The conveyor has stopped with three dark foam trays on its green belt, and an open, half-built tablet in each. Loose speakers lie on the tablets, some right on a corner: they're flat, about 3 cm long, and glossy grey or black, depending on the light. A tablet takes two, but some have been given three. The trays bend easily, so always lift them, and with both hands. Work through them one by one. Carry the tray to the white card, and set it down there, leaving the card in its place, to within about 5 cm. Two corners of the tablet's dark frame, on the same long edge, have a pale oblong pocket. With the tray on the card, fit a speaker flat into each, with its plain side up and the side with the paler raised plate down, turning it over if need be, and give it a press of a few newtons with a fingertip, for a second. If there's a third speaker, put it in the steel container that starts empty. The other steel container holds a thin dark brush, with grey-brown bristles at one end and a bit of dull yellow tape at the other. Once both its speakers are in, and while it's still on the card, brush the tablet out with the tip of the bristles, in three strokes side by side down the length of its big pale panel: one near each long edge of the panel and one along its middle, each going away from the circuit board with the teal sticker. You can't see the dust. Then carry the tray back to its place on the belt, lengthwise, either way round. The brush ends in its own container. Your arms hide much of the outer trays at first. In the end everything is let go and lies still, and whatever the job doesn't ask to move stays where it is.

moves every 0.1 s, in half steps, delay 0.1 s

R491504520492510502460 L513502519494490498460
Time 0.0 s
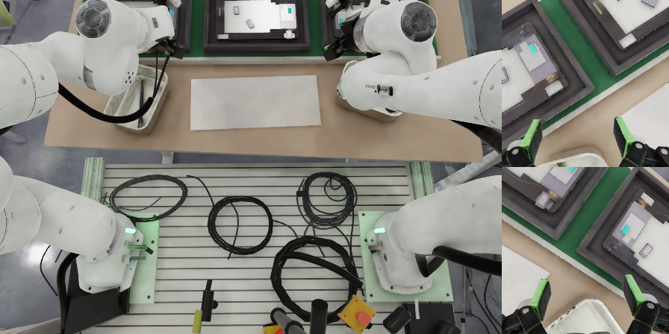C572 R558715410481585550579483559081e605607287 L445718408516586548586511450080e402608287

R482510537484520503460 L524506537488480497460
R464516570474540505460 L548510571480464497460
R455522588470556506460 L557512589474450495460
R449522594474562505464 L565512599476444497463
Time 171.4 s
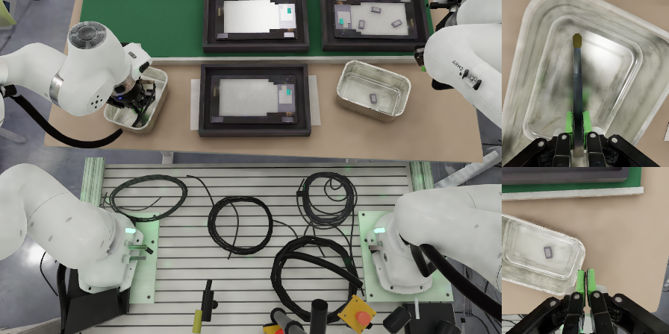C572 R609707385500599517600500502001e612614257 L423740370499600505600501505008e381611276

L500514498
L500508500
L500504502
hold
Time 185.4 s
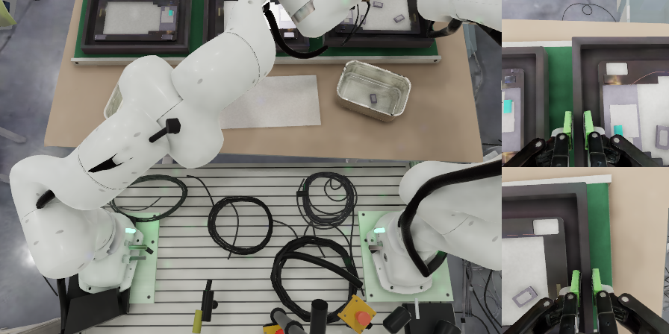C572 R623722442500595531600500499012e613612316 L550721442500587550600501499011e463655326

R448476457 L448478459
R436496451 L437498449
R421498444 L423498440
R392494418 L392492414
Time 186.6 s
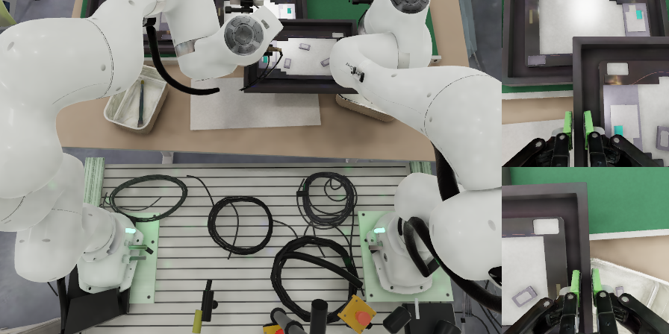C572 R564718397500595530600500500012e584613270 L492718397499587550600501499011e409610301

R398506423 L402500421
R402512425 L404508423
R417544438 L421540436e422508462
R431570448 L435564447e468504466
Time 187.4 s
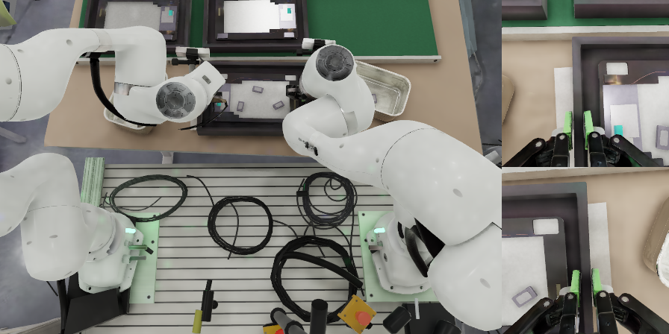C572 R539736377500595530600500499012e581615266 L466736377500587550600501499011e387609296

R500508504 L502506504
R498504502 L502502502
R500504502 L504502502
L504500502
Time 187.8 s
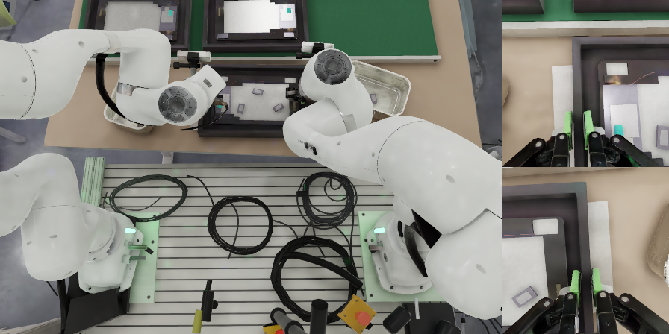C572 R539737377500595530600500499012e580614269 L466737378500587550600501499011e391609297

L504498502
L504498502
L504498502
L504498502
L504498500
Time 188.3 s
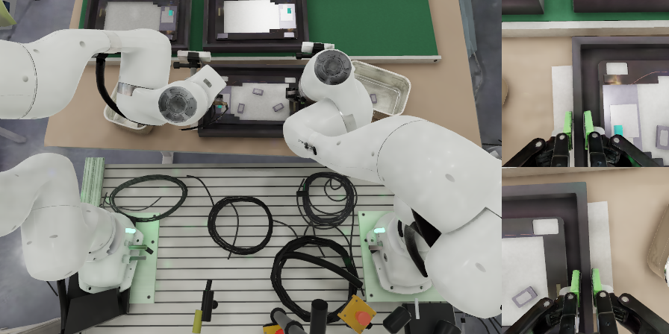C572 R539737378500595531600500499012e580614269 L466737378500587550600501499011e391609297

hold
hold
R498496500500500500514 L502494500500500498514
R498492500500500500513 L502488500500500498512
R494466500500500500513 L492458500498500498512
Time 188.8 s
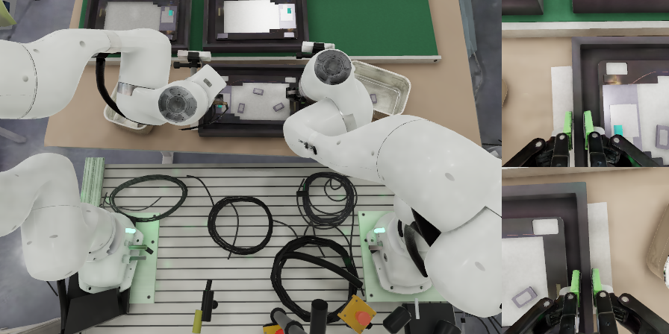C572 R539737378500595531600500499019e580614267 L468736378502586550600499498018e387610296

R496442496498502500505 L476436501496498502505
R481450487486530507500 L432426502482498503500
R465476480473558517500 L398434503472498503500
R455494486471570517500 L378440506464496502500
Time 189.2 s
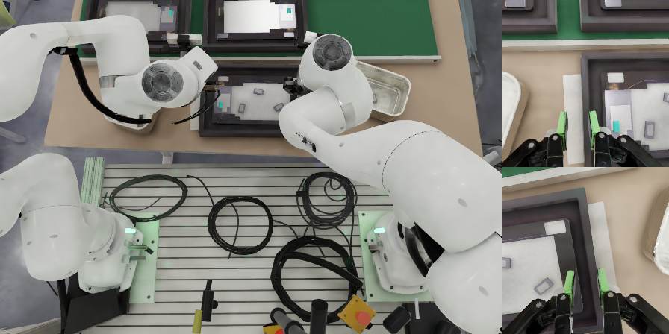C572 R535729376501597522597505476025e580615265 L457721380501591542600499499024e370615290

R452494490473570513500 L382438504466496502500
R451496481478572507500 L404448503470498504500e448534465
R451496481480574505500 L418456504474500503500e475520473
R457498486484562503500 L444474499482500503500
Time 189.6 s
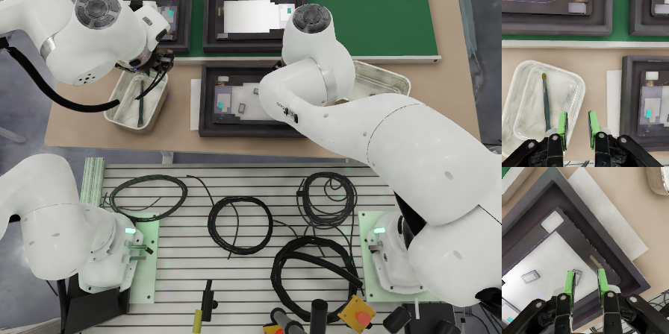C572 R526728374500600506569504428025e575615272 L436709382500597523600499502024e353624283

R461502486488552501500 L462482494486500501500
R469506486494528502500 L484498491492500502500
R473512485498506500500 L492504494
R484508491 L498506494
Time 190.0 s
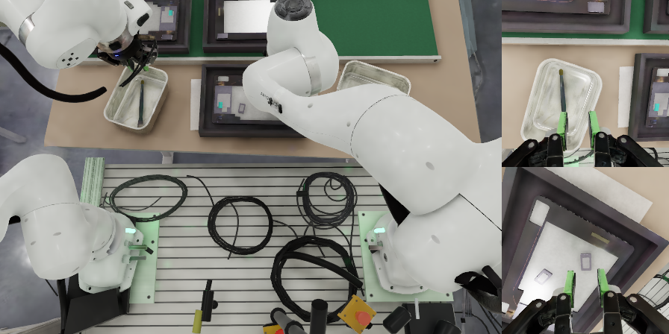C572 R519729372500600501551500414025e571616275 L431706382500598518600499502024e351625282

R494504496 L496506494
L496506494
L496506494
L498504496
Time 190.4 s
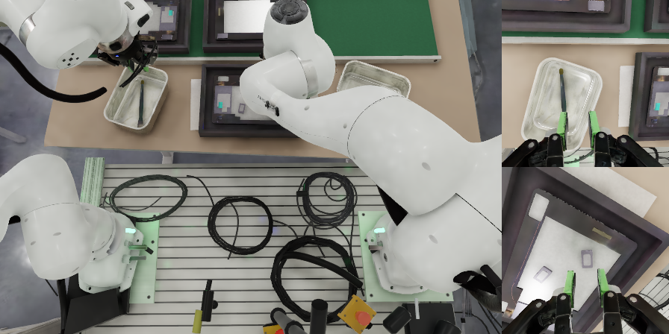C572 R518729372500600501551501414025e571616275 L431706382500598518600500501024e351625282

L500504498
hold
hold
hold
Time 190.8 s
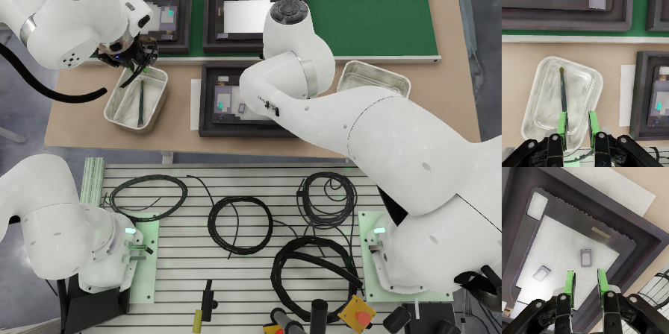C572 R518729371500600500551500414025e571616275 L431707381499599517600500502023e352625282

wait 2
R502514502
R504524504
R504530506
R502522504500502502500
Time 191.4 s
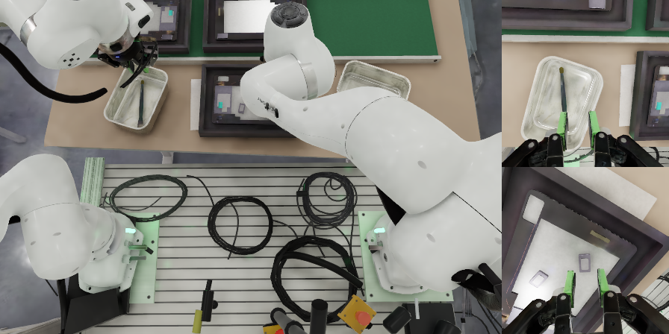C572 R519733371501600500551500414025e570617276 L431707381500599517600500502023e352625282

R500518504
R500516504
R500516504
R500516502
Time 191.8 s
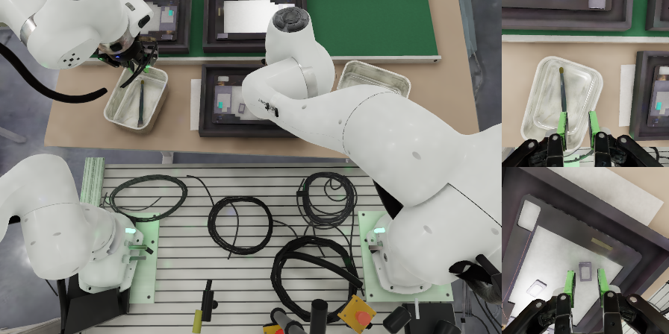C572 R520736372500600500551500414025e570616278 L431707382500599517600500502023e352625282

R498514502
R498508502
R498502502
hold
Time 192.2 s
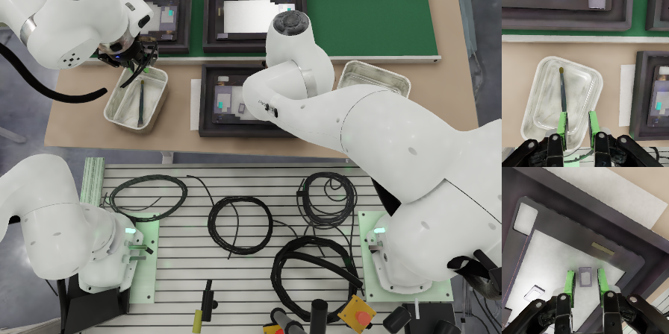C572 R520738372500600500551500414025e569617279 L431707382500599517600500502023e352625282

hold
hold
hold
hold
hold
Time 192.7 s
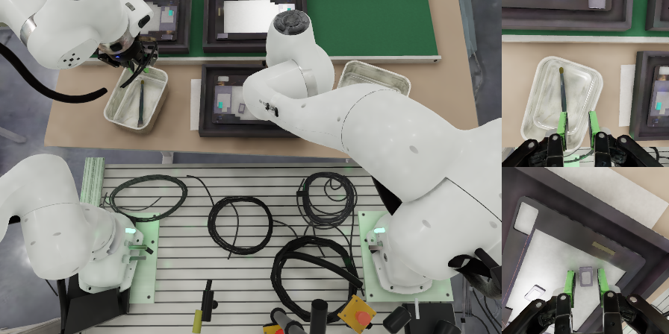C572 R520738372500600500551500414025e569616279 L431707382500599517600500502023e351625282

hold
R500500502500502500476 L510498507497492490515
R500500502500502500476 L521494513491486480515
R500498500500500500479 L539492522484478465513
R498496500500500500485 L553488527478468455500
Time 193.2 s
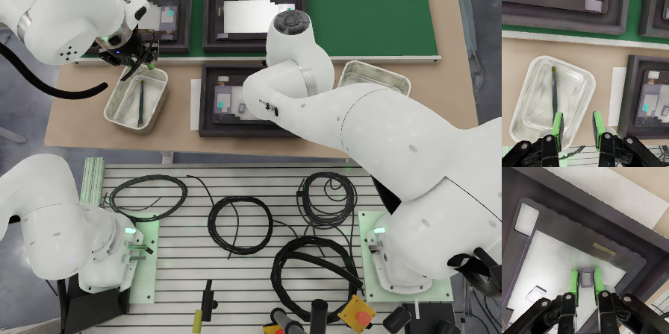C572 R520738372500600500550500414015e570616279 L436706384512599512598486513039e351625285

R498476498500500500485 L559488529475464451500
R500456498500500498485 L557488525473464451500
R492442494509478514490 L561486521470462452500e494508536
R484442493518458531490 L563486519468460452500e492510534
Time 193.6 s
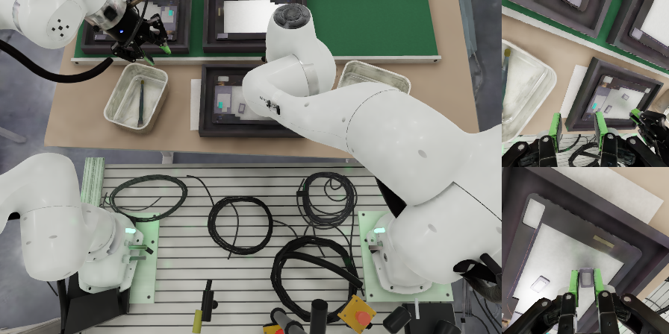C572 R518730373497600502556504417015e574615276 L448703389546589501579459545039e348628293

R484450491524450543490 L561486519466462454500
R484452497524450543490 L563486517466462454500
R480448505524454545490 L565484513464464454500
R480448509522456547490 L564484509464464454500
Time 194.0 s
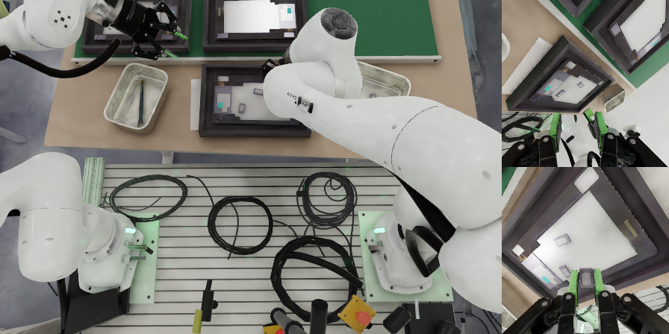C572 R514719372464592512576537446015e586612271 L461700393573569498546454576039e344633301

R479452515521458549490 L566484505462468452500
R477454519519462549490 L568482502462470452500
R485470515514476533490 L542490498479484471500
R485466517512478537490 L542488498479486471500
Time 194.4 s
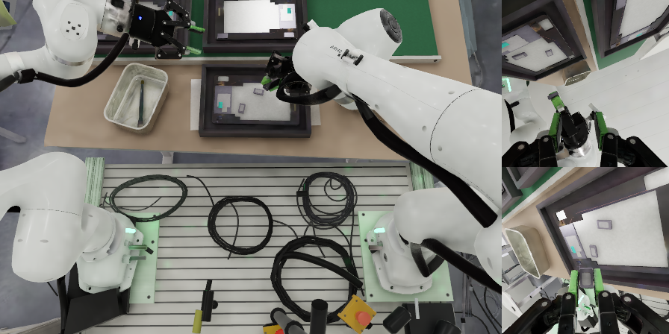C572 R510711376435575510570565472015e595609275 L473697394590544501516465592039e337645310

R477456521518474545490 L550480499466482460500
R478446539517474561490 L575480490459484446500
R480454543515476561490 L579484486461490446500e475652589
R476452545515482561490 L569480492470496458500
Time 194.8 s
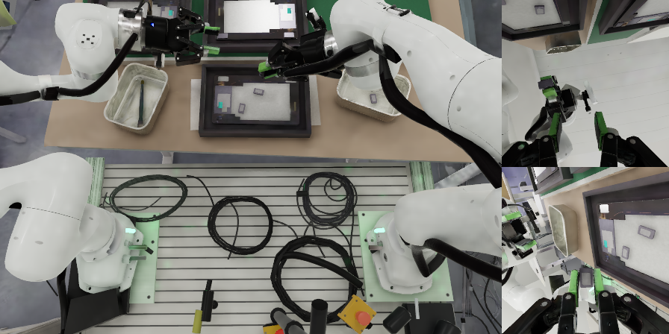C572 R506702381411546503545589491015e598608286 L486693393599513502499491600039e334664322

R480452547513486561490 L560484493480500469500
R484458541507492552490 L548490498491500486500
R486464539504496546490 L538494502
R489474525504500530490 L516494501
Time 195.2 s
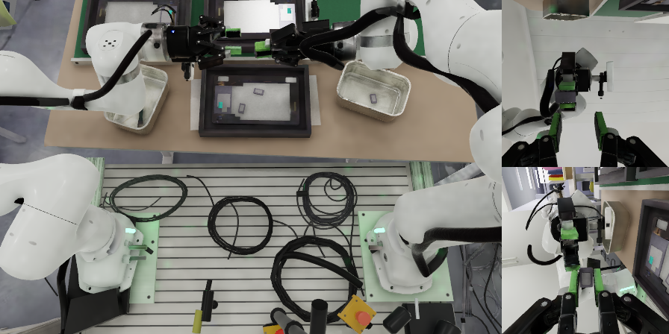C572 R502694390400509498509600499015e598609304 L497692392600500502498501600039e335680333

R493480518503500520490 L502492498
R497486510502500508490 L496496500
R500490504 L498496496e498490496
L500496496e500490498
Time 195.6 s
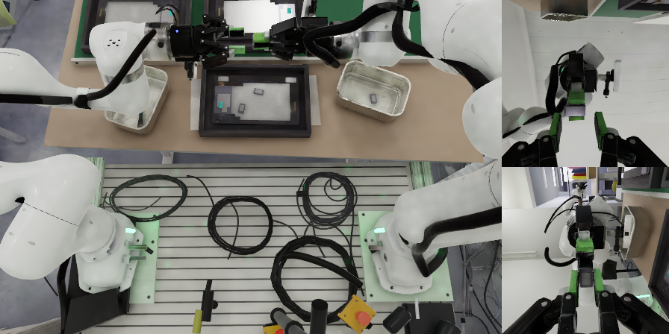C572 R502692392400500498500600499015e598610310 L497692392600500502498501600039e336680335

R500496500 L498494498
R500496500 L498496500
R500496500
R500496500
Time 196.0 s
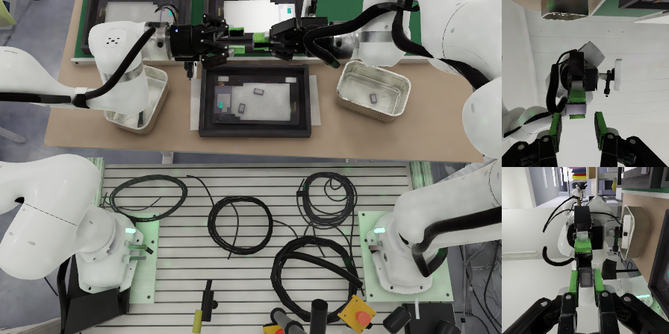C572 R502692392400500498500600500015e598610310 L497691392600500502498500600039e336679335

hold
hold
hold
hold
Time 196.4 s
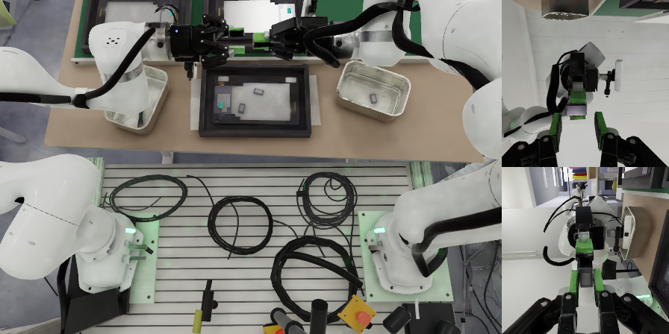C572 R501692392400500498500600500015e598610310 L497691392600500502498500600039e337679335

L508500500
L514500501
L518502501
L518502503
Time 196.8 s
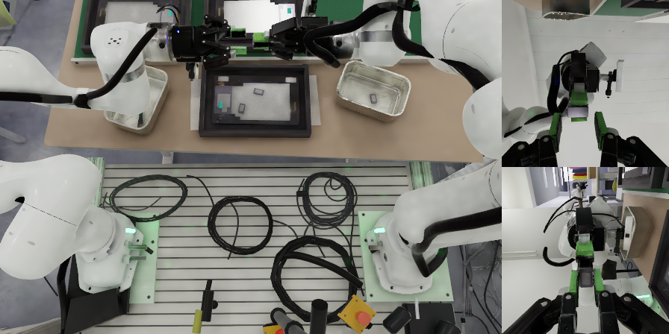C572 R502692392400500498500600500015e598610310 L499692391600500502498500600039e337679336

L516502503
L514502505
L510502505
L504500502
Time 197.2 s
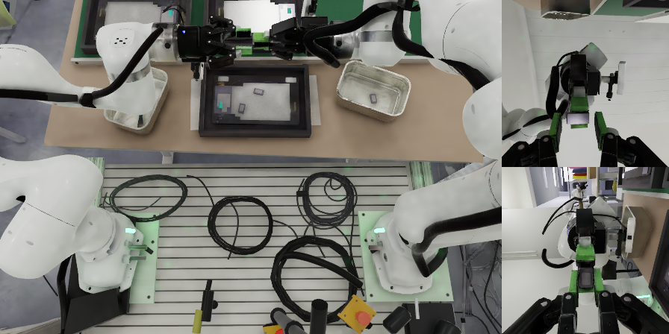C572 R502692392400500498500600500015e598610310 L502692392600500502498500600039e339680339

hold
hold
L500500502500500500461
L500500502500500500461
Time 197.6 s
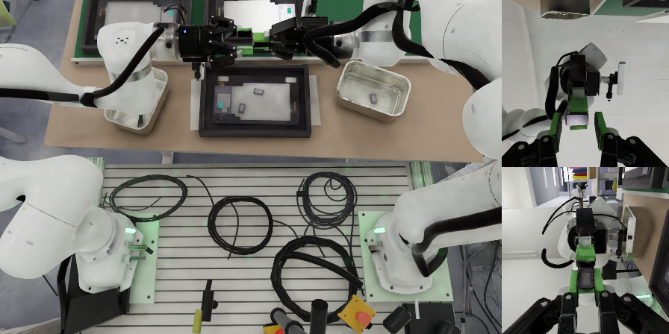C572 R502692392400500498500600500015e598610310 L502692392600500502498500600036e340680339

L500500500500500500463
L500500502500500500472
L500500502500500500472
L500500502500500500472
R502500498500500500514 L498500502
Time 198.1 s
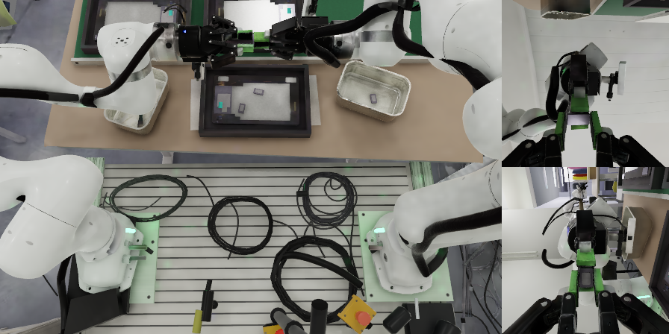C572 R502692392400500499500600500015e598610310 L502692392600500502498500600028e339680339

R504500498500500500512 L496500502
R526500501500500498512 L482508503504500508490
R548502506498500494500 L470516496507502516490
R561506513495504472500 L468530494518508537490
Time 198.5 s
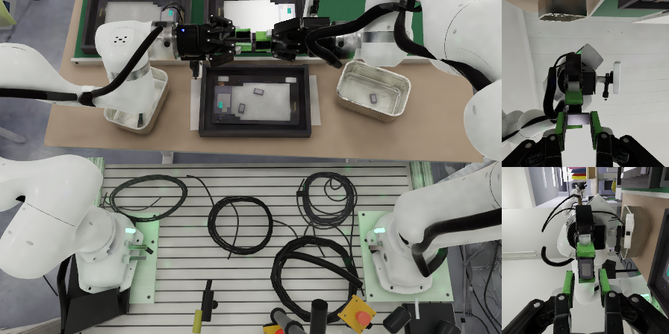C572 R506692393400502499502600499027e599609306 L499694393600505503498497600028e341671336

R557510513492508452500 L474538495525514549490
R553508513491508439500 L482546497529522556490
R554510509491506443500 L484542501531526552490
R563522515493504446500 L478544501532532546490
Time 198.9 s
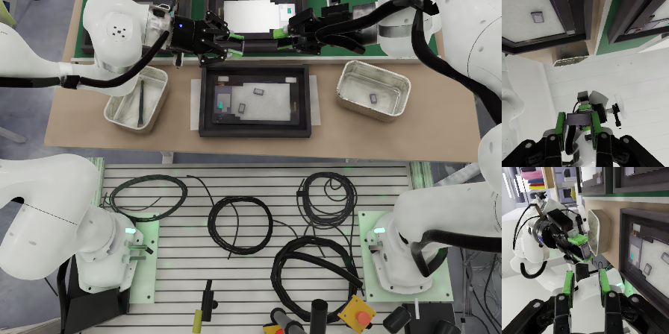C572 R518695394408539502539592493027e600607293 L494702393591541495516476596028e349643328

R563518515495502444500 L478544499532534546490
R568514507495500442500 L480542499532538544490e583424480
R570514506497500442500 L482542501532540544490e587434484
R580518502499500444500 L482542499530544542490
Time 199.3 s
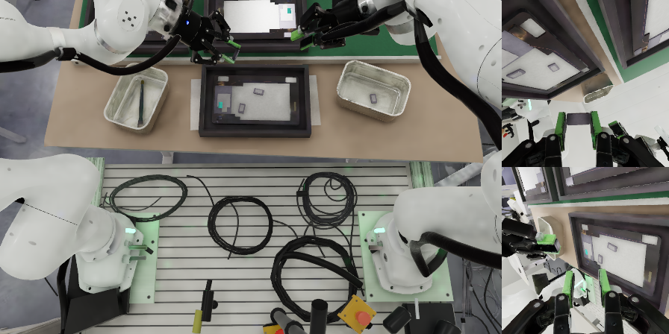C572 R531698396431573501572568491027e599607286 L490710393571569486550464579028e365626323

R584518500501500444500 L480542501532546540490
R591518489505498442500 L478542501530548540490
R595518483507496442500 L478542501530546540490
R604520473513496445500 L480540501528546539490
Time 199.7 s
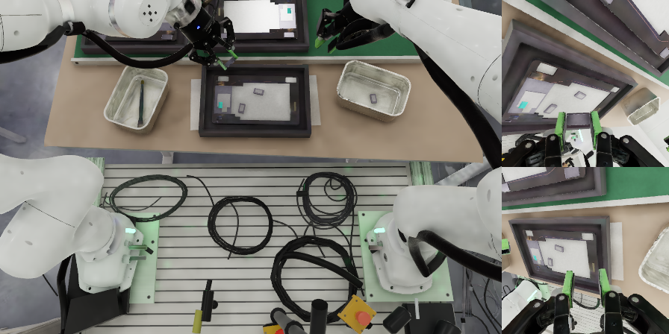C572 R549702394467594503594534495027e597609278 L486718393543589485582468547028e380619321

R610522468517494449500 L480540501528548539490
R598520463518496461500 L478538501526548541490
R582516464518496471500 L480536501526546543490
R555510475513496483500 L484536501520534535490
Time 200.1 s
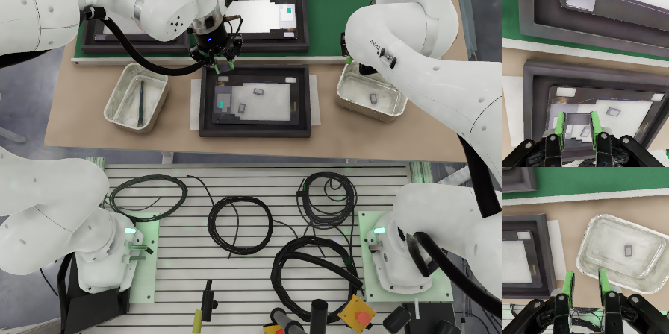C572 R569706386495599513600505501027e594612264 L482726393511599494599489509028e394615320

R539508484509498488500 L488534501515524525490
R516504495 L488532503505512510490
R508502502 L492528502
R502498504 L498516502
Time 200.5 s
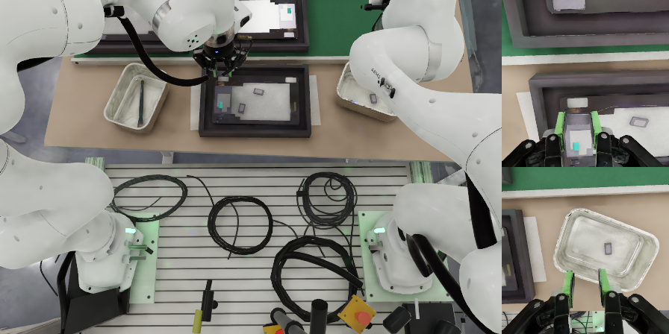C572 R574707384500599517600500502027e593615257 L480731393501600500600499498028e400615320

R500498504 L500508500
hold
hold
L494502500
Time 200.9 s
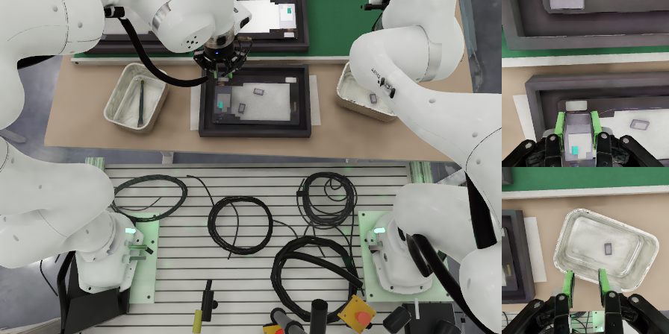C572 R574707384500599517600500502027e593615257 L481732393501600500600499498028e400615321

L496502500
hold
hold
hold
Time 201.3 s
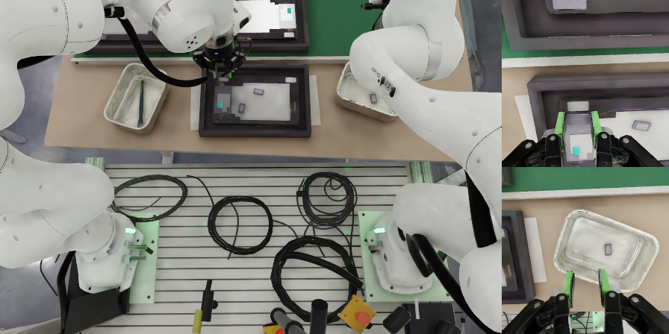C572 R574707384500599517600500502027e593615258 L480732393500600500600500498028e400615321

hold
L500510502
L500516504
L504520504
L504510504
L502508504
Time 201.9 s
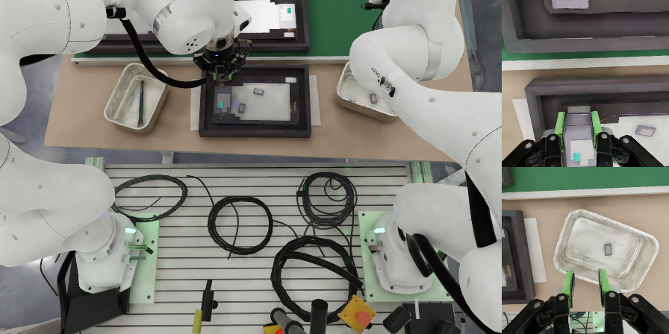C572 R574707384500599517600500502027e593615258 L480735394500600500600500498028e399616323

L502510504
L502512502e487512521
L504510500e485512521
L502506500
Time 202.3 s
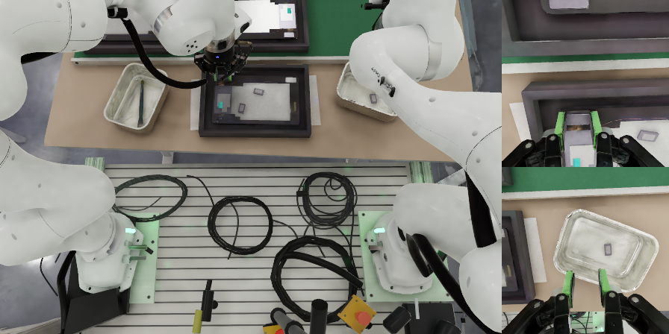C572 R574707384500599517600500502027e593615258 L481737394500600500600500498028e399617325

L500504498
L500504498
hold
hold
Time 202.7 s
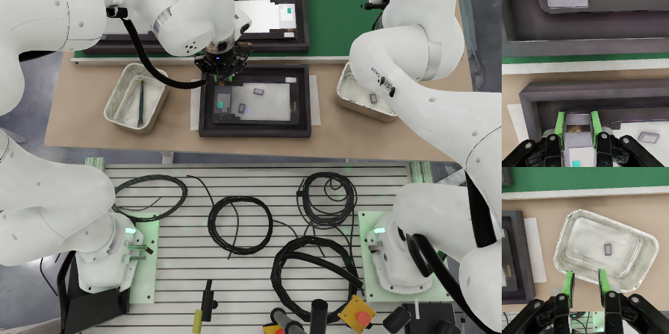C572 R574707384500599517600500502027e593615258 L481738394500600500600500498028e397618327

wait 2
L500500500500498500514
L500500500500498500507
L500492500500500500507
L502486500
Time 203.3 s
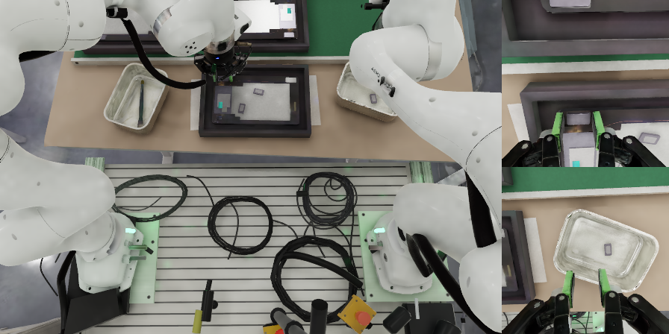C572 R574707384500599517600500502027e593615258 L480738394500600500600500499034e398618326

L502486500
L498492498
hold
hold
